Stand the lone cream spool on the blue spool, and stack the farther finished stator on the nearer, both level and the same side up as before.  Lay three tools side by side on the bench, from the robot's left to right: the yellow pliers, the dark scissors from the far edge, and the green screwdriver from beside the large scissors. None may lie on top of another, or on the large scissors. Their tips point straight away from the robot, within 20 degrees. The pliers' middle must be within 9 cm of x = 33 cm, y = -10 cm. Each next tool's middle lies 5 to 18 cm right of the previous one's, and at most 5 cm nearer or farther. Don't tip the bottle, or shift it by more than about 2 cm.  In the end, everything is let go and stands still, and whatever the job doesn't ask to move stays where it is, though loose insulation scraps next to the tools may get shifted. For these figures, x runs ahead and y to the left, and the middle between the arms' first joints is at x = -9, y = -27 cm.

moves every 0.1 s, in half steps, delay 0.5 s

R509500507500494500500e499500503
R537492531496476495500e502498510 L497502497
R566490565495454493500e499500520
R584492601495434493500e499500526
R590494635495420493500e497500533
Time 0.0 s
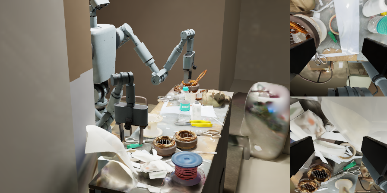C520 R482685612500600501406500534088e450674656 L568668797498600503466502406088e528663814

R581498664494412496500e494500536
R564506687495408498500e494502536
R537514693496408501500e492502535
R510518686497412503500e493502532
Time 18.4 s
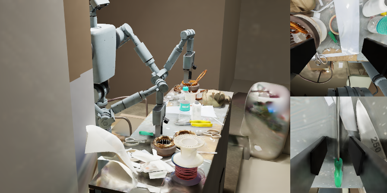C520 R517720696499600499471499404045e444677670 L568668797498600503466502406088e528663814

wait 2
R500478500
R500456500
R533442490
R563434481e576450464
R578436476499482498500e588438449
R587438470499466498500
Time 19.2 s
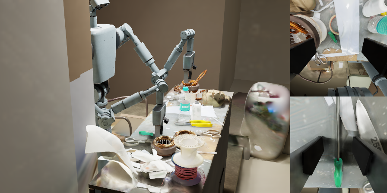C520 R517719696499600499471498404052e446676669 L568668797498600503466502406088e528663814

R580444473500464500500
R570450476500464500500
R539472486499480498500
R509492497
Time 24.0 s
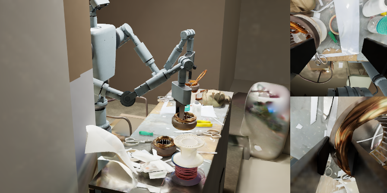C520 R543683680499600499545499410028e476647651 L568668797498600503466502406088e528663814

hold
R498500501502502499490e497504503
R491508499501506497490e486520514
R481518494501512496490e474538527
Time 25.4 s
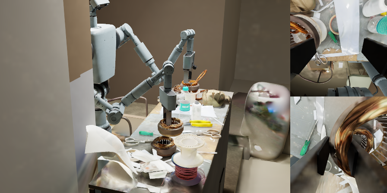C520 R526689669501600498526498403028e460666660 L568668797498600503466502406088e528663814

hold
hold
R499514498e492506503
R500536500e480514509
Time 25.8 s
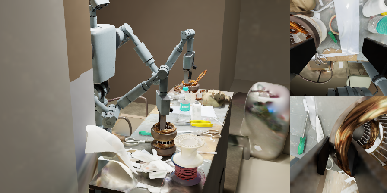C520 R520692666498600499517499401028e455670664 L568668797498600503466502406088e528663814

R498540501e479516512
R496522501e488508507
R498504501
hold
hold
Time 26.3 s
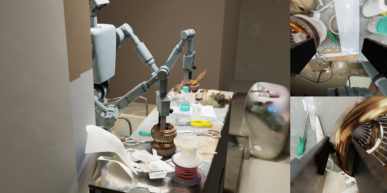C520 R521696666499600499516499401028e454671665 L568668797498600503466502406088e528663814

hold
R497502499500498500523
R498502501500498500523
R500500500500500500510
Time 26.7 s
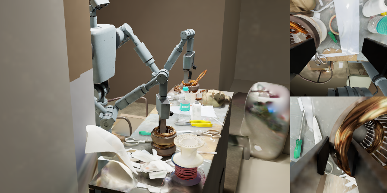C520 R521697666499600499516499401028e452672666 L568668797498600503466502406088e528663814

hold
hold
hold
hold
hold
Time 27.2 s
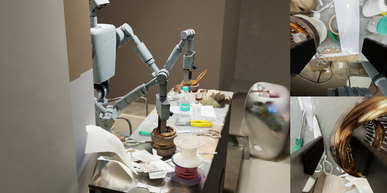C520 R521698666499600499517499401050e452672666 L568668797498600503466502406088e528663814

R500478500
R500454500
R503426486
R505410473e552462449
R511426449e547466430
R512446428
R508472457
R504492488
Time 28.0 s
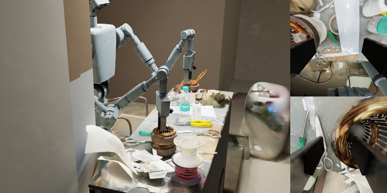C520 R520691666499600499517499401050e455669664 L568668797498600503466502406088e528663814

hold
hold
Le500500500
L503500497500504500500e501498497
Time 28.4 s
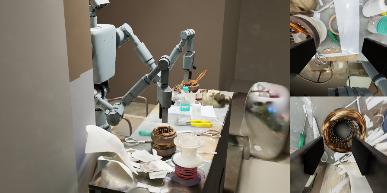C520 R522676654500600499516499401050e464663654 L568668797498600503466502406088e528663814

L506502493498508501500e501498496
L509504490498510501500e501498496
L513504489498512501500e502496493
L516504486498516501500e502496489
L519506482496518501500e502494489
L520508480496520501500e502494487
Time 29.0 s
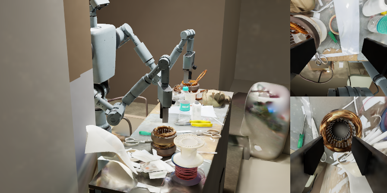C520 R522676655500600499516499401050e464662653 L568669796498600503463502407088e528663813

L522508479496524499500e501494485
L525510476496526499500e503494484
L527510475496528501500e502492482
L526512473496532501500e504490482
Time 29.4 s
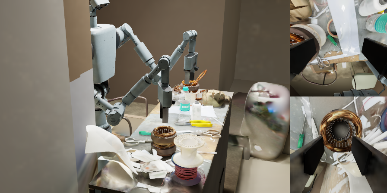C520 R522676655500600499516499401050e464662653 L571670793497600502454500411088e528662812

L528514471496534499500e501490480
L530514470496534499500e501490478
L530516470497536499500e503488478
L531516467497538499500e503488478
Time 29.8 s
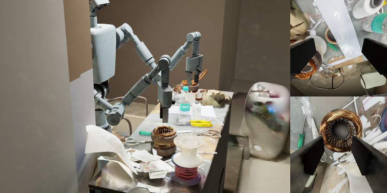C520 R522676655500600499516499401050e464662653 L577672789497600499438497422088e528661808

L531518467496540499500e502488476
L531520467495542498500e500488477
L528520466497542497500e500488477
L528522466499544498500e501486474
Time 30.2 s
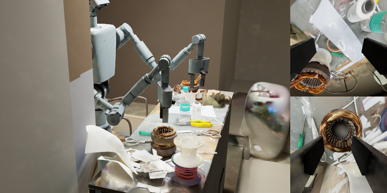C520 R522676655500600499516499401050e464662653 L583675783497600497419496441088e529659804

L526522467499546498500e502484476
L526524465497546499500e499484475
L524524466497546497500e499486475
L523524464499548496500e500486477
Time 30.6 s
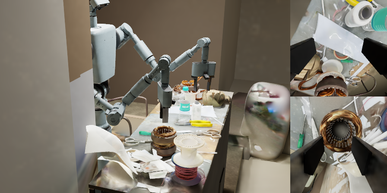C520 R522676655500600499516499401050e464662653 L591680775497600495403496474088e529656798

L519526465499548498500e500484477
L517526466499548498500e499484475
L517526464499548498500e497484475
L514526463501548497500e498484477
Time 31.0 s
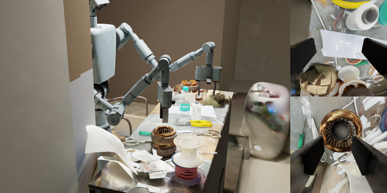C520 R522676655500600499516499401050e464662653 L597685768497600495401498510088e529653793

L511524466501548497500e498486477
L511526466499548498500e496486478
L509524467499546498500e497486480
L505522468501546497500e497486480
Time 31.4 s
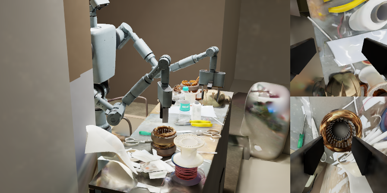C520 R522676655500600499516499401050e464662653 L601691761497600495409500542088e529650789

L504522469501544497500e495488481
L504522469501542497500e496486482
L502520470501540497500e496486482
L500520472502538499500e496486484
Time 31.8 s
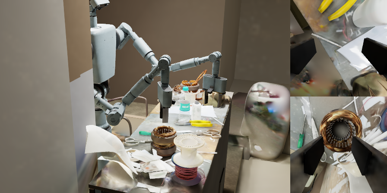C520 R522676655500600499516499401050e464662653 L605697753498600496435501576088e529646783

L499518475502536499500e497486486
L500514477501534497500e495490487
L499514479499530498500e496492489
L497514480500526500500e498490490
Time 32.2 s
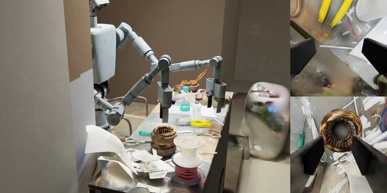C520 R522676655500600499516499401050e464662653 L606701747499600498460501592088e528644780

L498512484502522499500e499490492
L500508487502520499500e499492492
L498506488500516500500e498494494
L497504492500510500500e499498496
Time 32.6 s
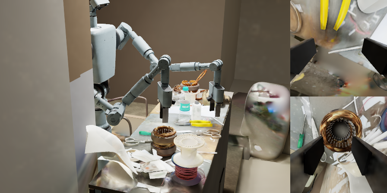C520 R522676655500600499516499401050e464662653 L606706741500600499489501599088e527641777

L499502496e499498498
Le499498498
hold
hold
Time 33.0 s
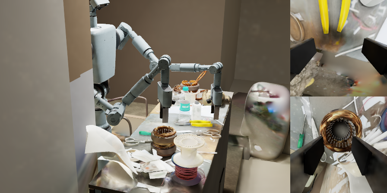C520 R522676655500600499516499401050e464662653 L606708738500600500503500600088e527640775

hold
hold
L497504499e502504506
L490516497499500503500e507512519
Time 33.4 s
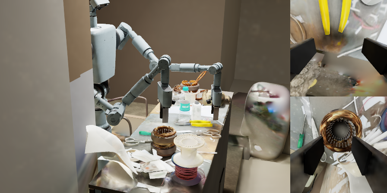C520 R522676655500600499516499401050e464662653 L605708737500600500506500600088e527639775

L477532496498500507500e512522532
L463544497502502510500e513528540
L454550502504502511500e511530541
L452548503502502512500e507528536
L465532504503502508500e502520523
L487514505e500510511
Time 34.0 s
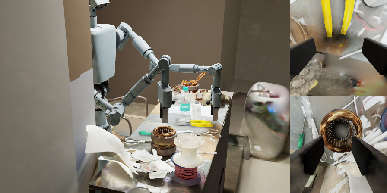C520 R522676655500600499516499401050e464662653 L603711735498600499507502600088e528642778

L499504503
hold
hold
hold
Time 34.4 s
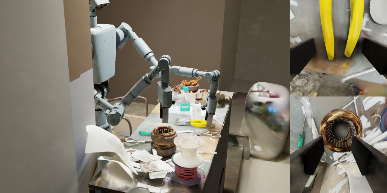C520 R522676655500600499516499401050e464662653 L594720735491600500508501600088e530646784

L500500500500500500460
L500500500500500500460
L500500500500500500475
L500500500500500500488
L500500500500500500489
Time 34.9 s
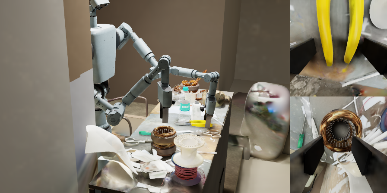C520 R522676655500600499516499401050e464662653 L593721736490599501508500600088e530647785

L500500500500500500489
hold
hold
hold
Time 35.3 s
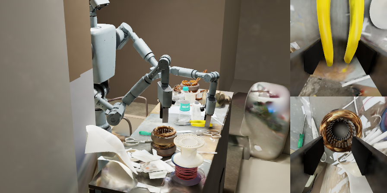C520 R522676655500600499516499401050e464662653 L593721736490599501508500600057e530647785

hold
L500480500
L500458500
L501432497500484500490
L501412497502466499490
L500406494504464499490e518476504
L495406491504464499490e521472505
L475424473503464497490
L452442451501464497490
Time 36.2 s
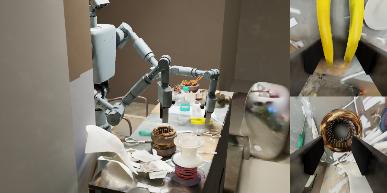C520 R522676655500600499516499401050e464662653 L593715736490599501505499600057e530646785

L441448443503464501490
L441448443503464501490e487490471
L447452447502464499490e493490481
L453458458504466499490
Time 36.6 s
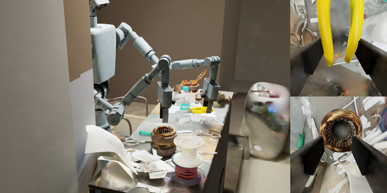C520 R522676655500600499516499401050e464662653 L592695735490600501476497597057e532641784

L474478475506446500490
L493494492508426499490
L497500499508426499490e503500503
L499500498506430500490e510500511
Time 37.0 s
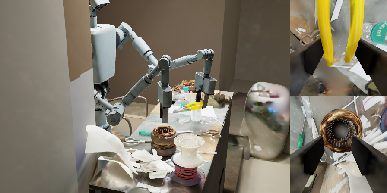C520 R522676655500600499516499401050e464662653 L579684724490599500449495586057e528640776

L501500502504462499490
L499500498500494500490
hold
hold
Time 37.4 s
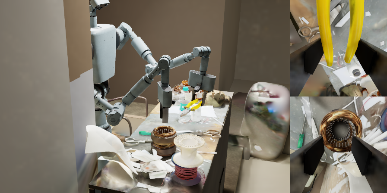C520 R522676655500600499516499401050e464662653 L573680719490599501412491547057e525640771

hold
hold
L499502503502498499490e498502501
L496508506503494497490e494510502
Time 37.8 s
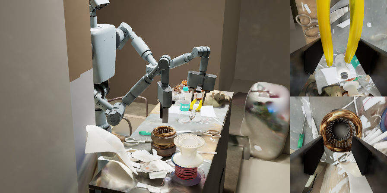C520 R522676655500600499516499401050e464662653 L574680720490600501406491531057e525640772

L492518507505490496490e489522504
L487530511507484495490e485530505
L481536513508480493490e477542508
L474542516509476490490e472550510
L466548519509472488490e465558515
L458550520508470486490e459562517
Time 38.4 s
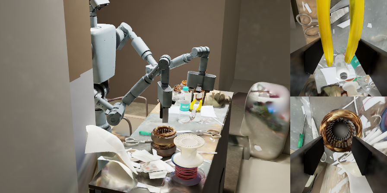C520 R522676655500600499516499401050e464662653 L573681720492600502404492527057e524642773

L449552519508468486490e451564518
L440552518506466487490e445564518
L432552517503464486490e440566522
L425548517499464485490e432566525
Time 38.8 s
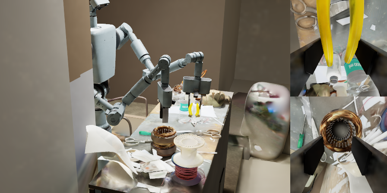C520 R522676655500600499516499401050e464662653 L568689723499600507400498508057e518652775

L417542518497464486490e429564526
L408538517496462489490e424558526
L404534516492460490490e419554528
L402530517488460491490e417550528
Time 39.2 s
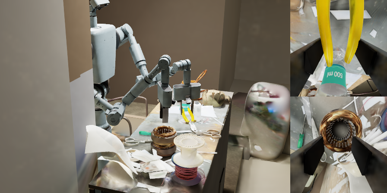C520 R522676655500600499516499401050e464662653 L558698726507599512402508485057e509663778

L400522517489462493490e415544529
L400516517488462496490e416536526
L404508516484462497490e419532528
L406506517485464501490e422526526
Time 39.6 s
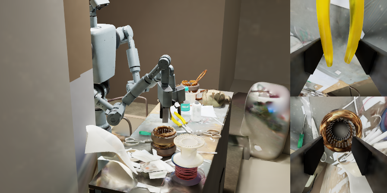C520 R522676655500600499516499401050e464662653 L538707731514598512414518452057e492677784

L413504519486466503490e426520525
L421500518487468505490e432516523
L432498518489472506490e440510518
L443496514491476505490e449508517
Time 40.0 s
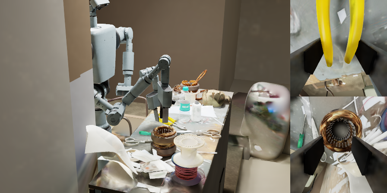C520 R522676655500600499516499401050e464662653 L519710734516598507431516430057e476685789

L454496513493480505490e458504513
L467496510494486502490e470504511
L482500504496492501490e484502508
L494500500e494500502
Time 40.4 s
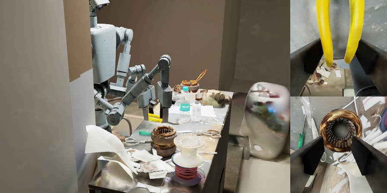C520 R522676655500600499516499401050e464662653 L502710738513599501451507413057e462689794

L498500501
hold
hold
hold
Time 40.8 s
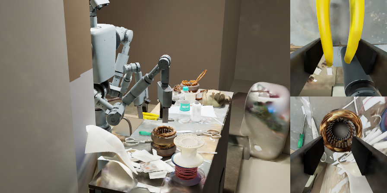C520 R522676655500600499516499401050e464662653 L494709740511599498463502407057e454690797

L516516509e516506520
L551550530e552518562
L581568551e580522592
L573550548e571514578
L535520526e533504533
L509504507
hold
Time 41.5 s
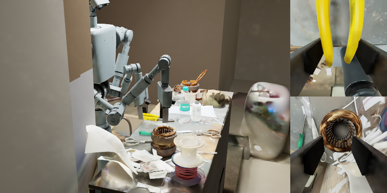C520 R522676655500600499516499401050e464662653 L496712741510599497463501407057e456691800

hold
hold
L500500500500500500517
L500500500500500500517
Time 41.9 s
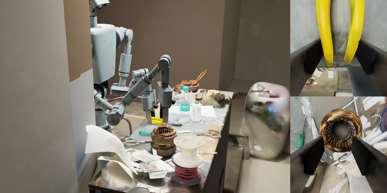C520 R522676655500600499516499401050e464662653 L507720749511599498465502407057e467694813

L500500500500500500507
hold
hold
hold
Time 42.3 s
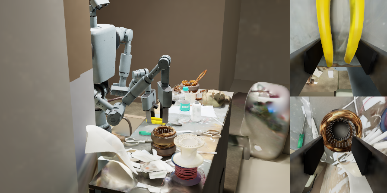C520 R522676655500600499516499401050e464662653 L507720749511599498464502407062e467694813

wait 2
L500478500
L500456500
L527442480
L552436462
L561440458498482501500
L560450461496466499500e555470441
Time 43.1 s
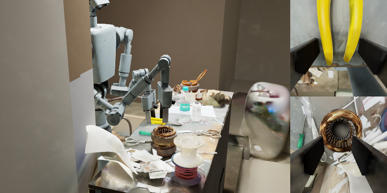C520 R522676655500600499516499401050e464662653 L507719749511599498464502407074e468693812

L533472475496480499500e540482475
L511492494
hold
hold
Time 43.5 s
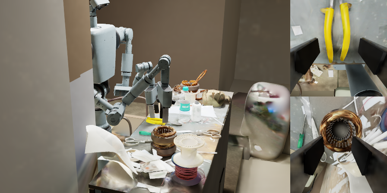C520 R522676655500600499516499401050e464662653 L514707744511599498467501406074e474690802

hold
L502502495e504498499
L515504482502502499500e515494495
L528508466e532486488
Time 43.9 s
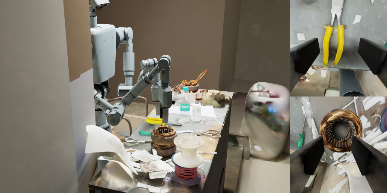C520 R522676655500600499516499401050e464662653 L520702740511599497479499402074e481686795

L540510451503502497500e546480485
L553514440e557472481
L561516433503500497500e566464478
L567518433506498498500e574456475
L575520436504494501500e577446472
L581518441503490503500e580440473
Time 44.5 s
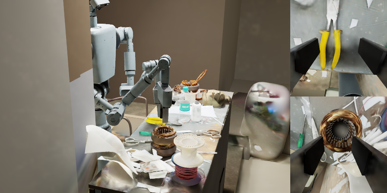C520 R522676655500600499516499401050e464662653 L525704733512599499477501403074e487683793

L583516448503488503500e580432473
L584512456503484503500e574428475
L583508465502480506500e570424475
L584500474500478506500e562424477
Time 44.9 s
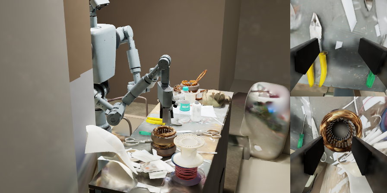C520 R522676655500600499516499401050e464662653 L539709718512599501478504402074e502674788

L578494480498476505500e555426482
L570492487498476505500e546432485
L564488494498478505500e538438486
L549488495497480503500e528448490
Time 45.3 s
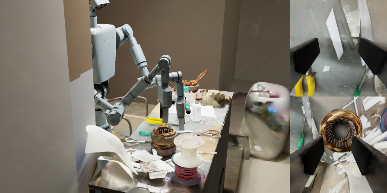C520 R522676655500600499516499401050e464662653 L554713709508600504488505401074e515662783

L537488495496486501500e521462494
L523494500499492503500e511476496
L509496501e503490497
hold
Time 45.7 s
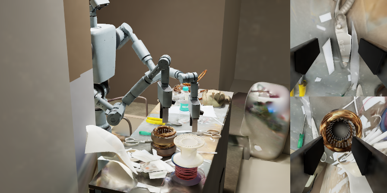C520 R522676655500600499516499401050e464662653 L569713705503600503506503400074e526648779

hold
hold
hold
L503522497e500500500
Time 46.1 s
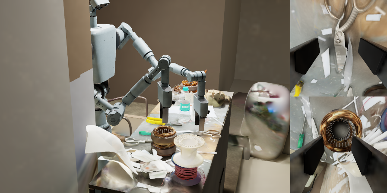C520 R522676655500600499516499401050e464662653 L576711705501600502515502401074e530640778

L509560497e501496496
L509564501500498500500e501496497
L504532505e500500500
L501506502
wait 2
